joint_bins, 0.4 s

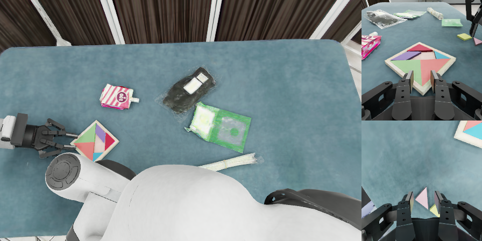R joints 26 30 29 -125 -27 149 -45, 302 215 44, -1 1 -100, 97 -26 -1, 36. L joints 75 52 -37 -115 -23 117 97, 453 380 27, 9 -89 -45, -100 -10 0, 29. Camera 241 -13 833, 37 4 -93, 10 -100 0

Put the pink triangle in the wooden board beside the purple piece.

129 132 126 128 122 131 126 107 128 128 128 128 128 128 128 88
